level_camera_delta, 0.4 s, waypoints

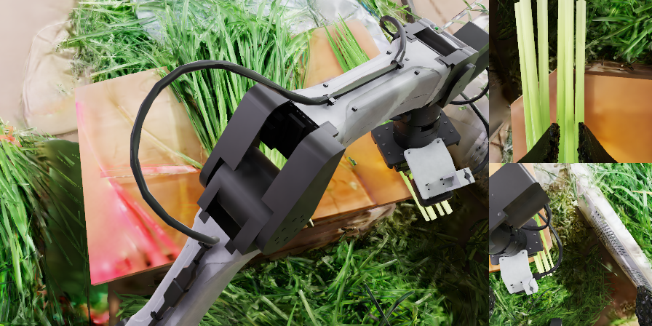R 279 379 262, 1 89 46, 100 0 -2, 94. L 187 659 304, 13 99 -11, -95 10 -28, 15. Camera 688, -9 89 44, 99 10 0

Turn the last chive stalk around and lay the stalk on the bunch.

R500500500 L490411500513494486501
